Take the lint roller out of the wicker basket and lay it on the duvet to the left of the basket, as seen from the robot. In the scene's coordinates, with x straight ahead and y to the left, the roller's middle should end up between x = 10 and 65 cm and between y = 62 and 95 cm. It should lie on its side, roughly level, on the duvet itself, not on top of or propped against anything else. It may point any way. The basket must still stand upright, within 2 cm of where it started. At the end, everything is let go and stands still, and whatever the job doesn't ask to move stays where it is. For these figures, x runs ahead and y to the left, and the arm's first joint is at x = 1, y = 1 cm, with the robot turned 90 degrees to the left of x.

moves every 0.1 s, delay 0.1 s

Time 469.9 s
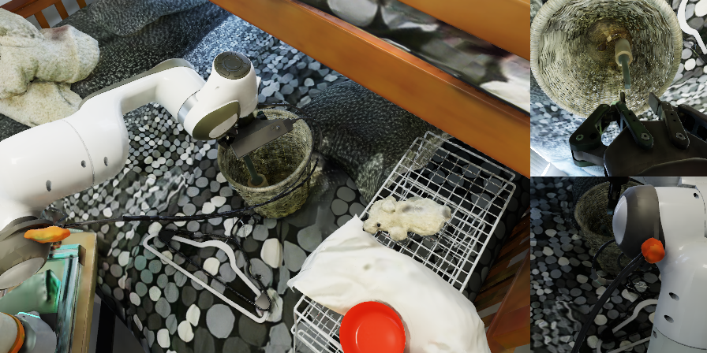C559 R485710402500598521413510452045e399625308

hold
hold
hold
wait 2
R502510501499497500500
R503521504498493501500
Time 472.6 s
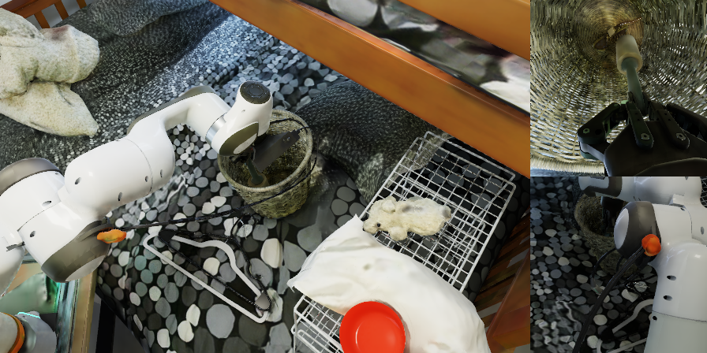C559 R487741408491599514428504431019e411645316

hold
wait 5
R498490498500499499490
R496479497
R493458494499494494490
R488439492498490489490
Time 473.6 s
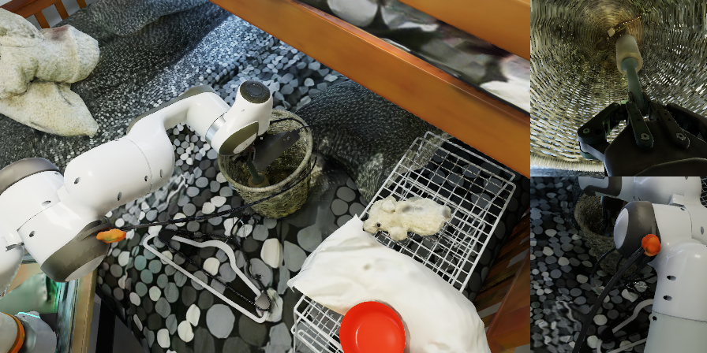C559 R488739408492599515429505430019e409642315

R481425489496484482490
R473420485495479476490
R468425484494475472490
R466433482494473470490
R464442482493472469490
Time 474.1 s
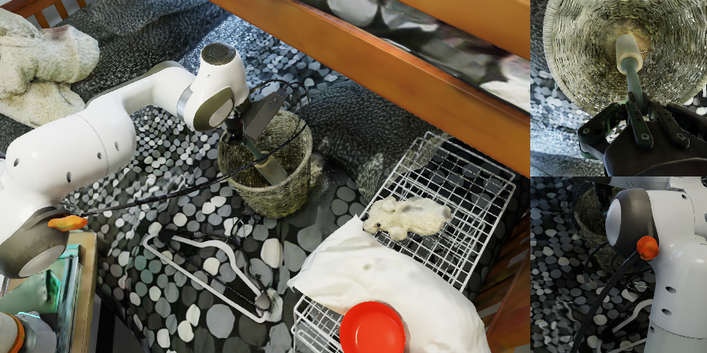C559 R484711409516598512452519414019e397626311

R463448483493472468490
R457451489493472468490
R452452495494472468490
R440459511494475472490
R430466524495477475490
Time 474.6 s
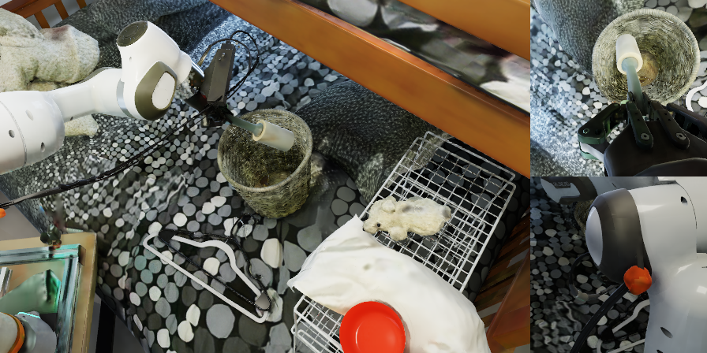C559 R473691412548586517494523403019e379612305

R425488538496480478490
R425506548498482479490
R434533550498483480490
R442553550499483482490
R452570550500485486490
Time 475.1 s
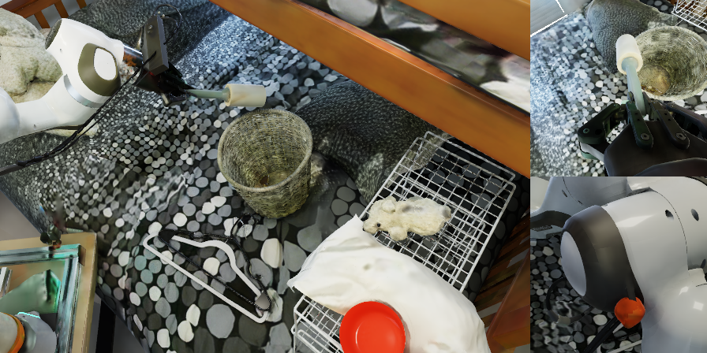C559 R449691429567570526525512404019e371611308

R458581550501488491490
R462585550501492494490
R465584552502494495490
R467582554502495495490
R467582556503494495490
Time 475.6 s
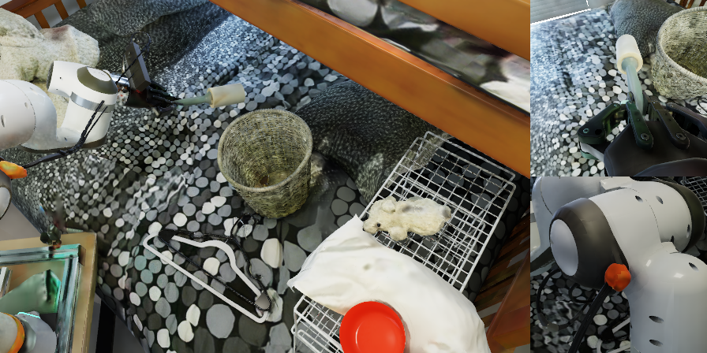C559 R435722445571563533538505408019e379623323

R467583556503493494490
R467583555502493493490
R470584550502493493490
R472583546503493493490
R480572536503494495490
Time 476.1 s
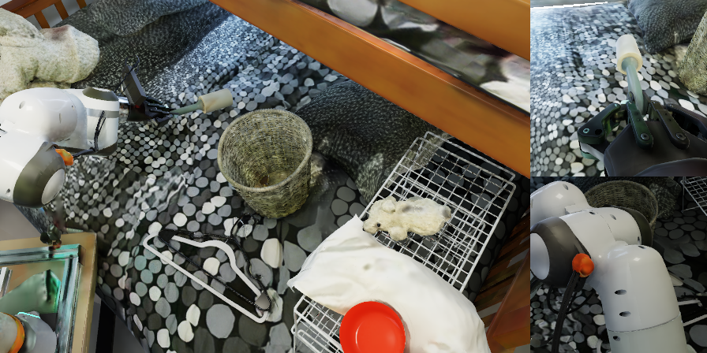C559 R424753461573556539548498412019e383643342

R486561527504496498490
R492543519504498500490
R495530514504499501490
R495520511504500501490
R494516509504500501490
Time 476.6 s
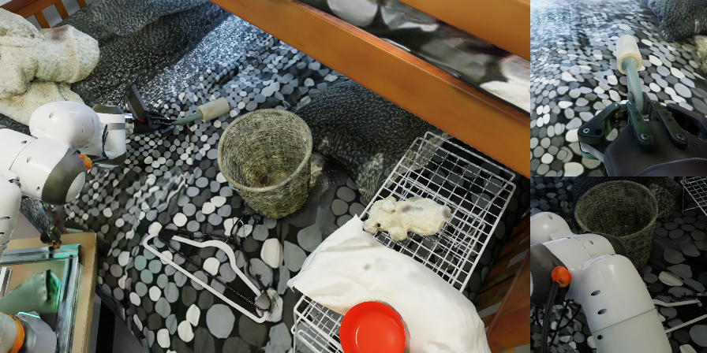C559 R422771467574553541550496414019e382659351

R492511507504500502490
R491509505504500502490
R491506504504499503490
R491505504504499503490
R491504503504499503490
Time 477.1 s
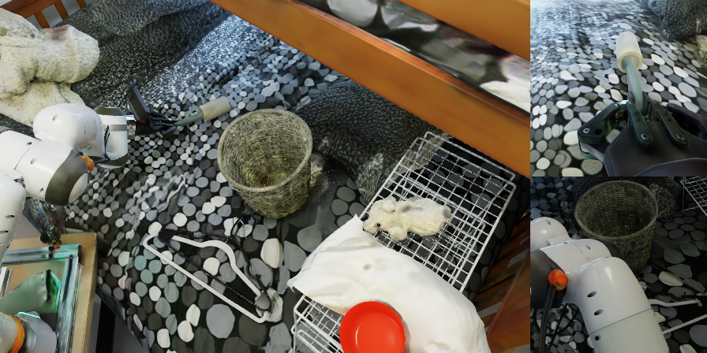C559 R423773468575552541550495414019e382662352

R491504503504499503490
R492503503503499503490
R493502502502499503490
R495502501
R497501500
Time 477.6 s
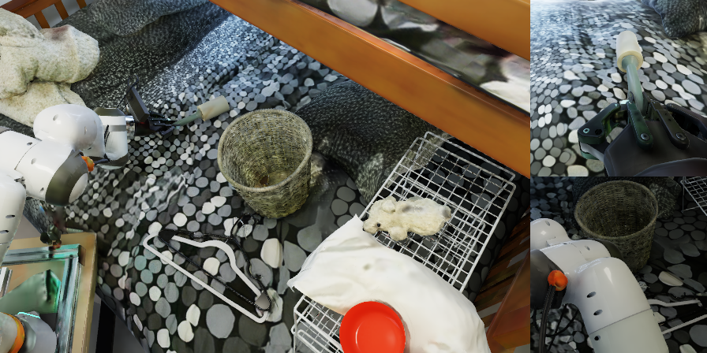C559 R421773469574552543550500414019e382662353

hold
hold
hold
hold
R500500499499500500529
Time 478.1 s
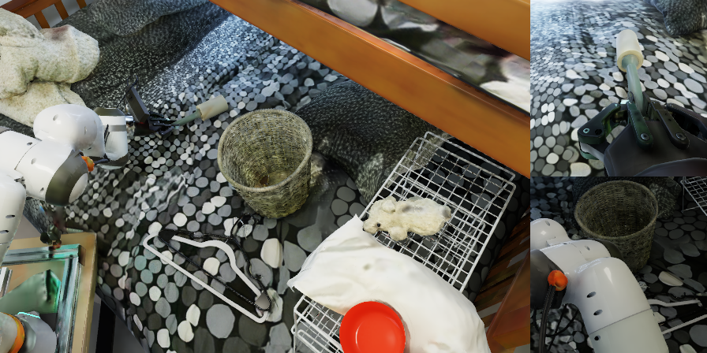C559 R420774469573553543551500414019e382662353

R500500499499500500529
R500500499499500500529
R501499498499501500520
R501499498499501500510
R501499498
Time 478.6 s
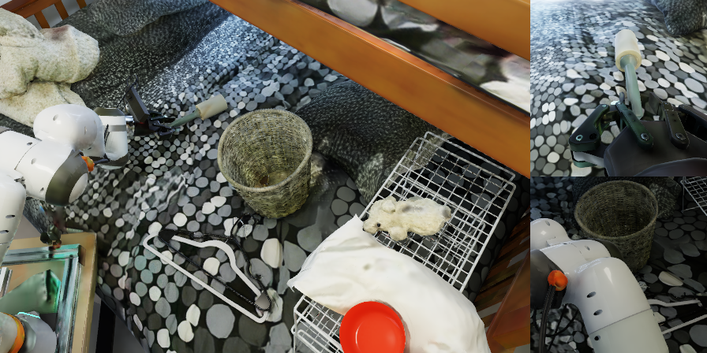C559 R420774469573553544551500414048e382662353

R501499498
R501499498
hold
hold
hold
hold
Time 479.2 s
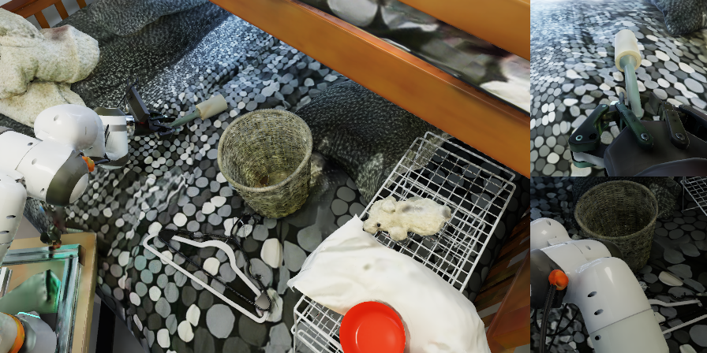C559 R420774469573553543551500414048e382662352

hold
R497490497
R493480495
R488463492500500499508
R485448489500499499508
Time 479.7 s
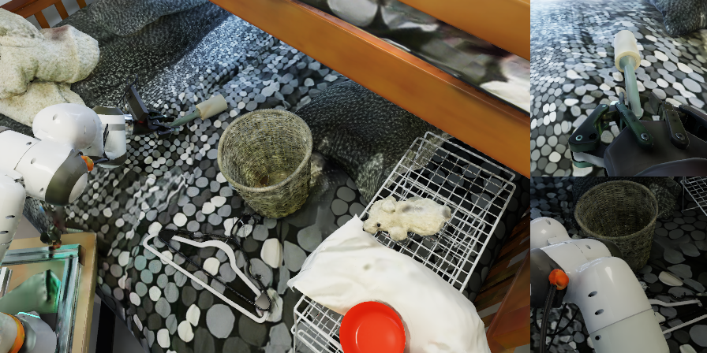C559 R419771469573553542550500413050e381658351

R484440486500499499509
R486437484
R489445484
R492455484
R496473486
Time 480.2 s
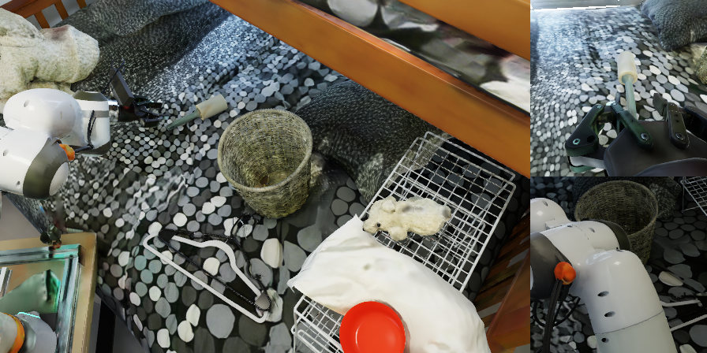C559 R414750467573553543551500414059e379646347

R499487489
R501496492
R501499494
R501499496
R501498498
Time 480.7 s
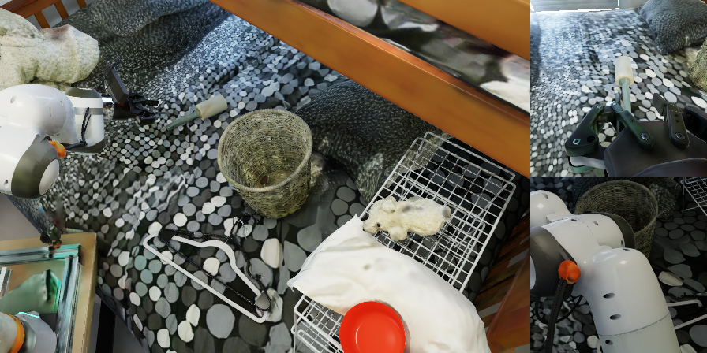C559 R413748465573553543551499414059e378641344

R501497499
R500497499
R500498499
hold
hold
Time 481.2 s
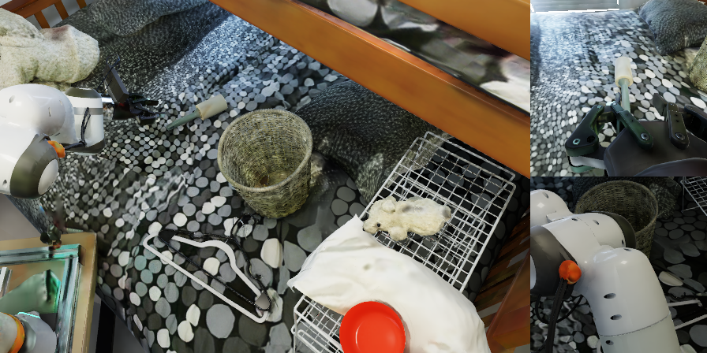C559 R413747464573553543551499414059e378641344

hold
hold
hold
hold
hold
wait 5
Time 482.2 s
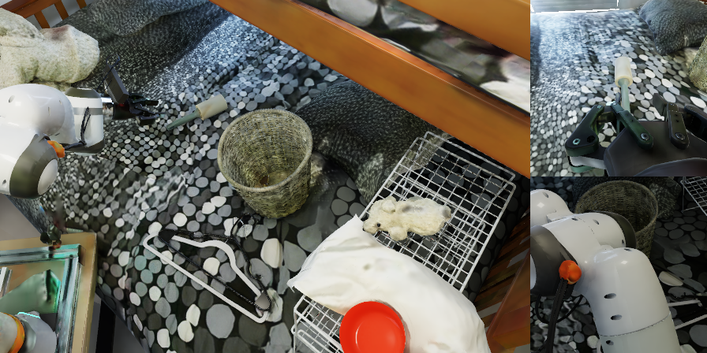C559 R413747464573553543551499414059e378640344

hold
hold
hold
hold
hold
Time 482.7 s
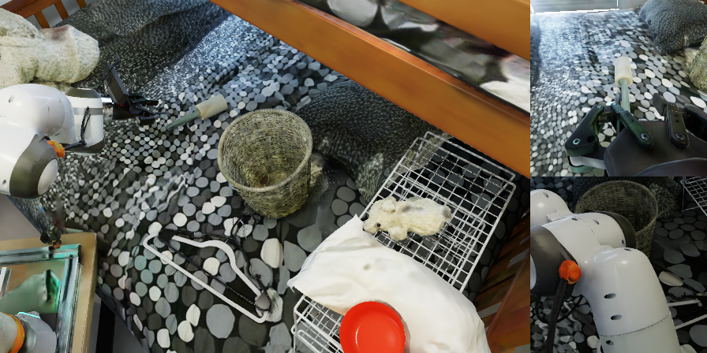C559 R413747464573553543551500414059e378640344

done
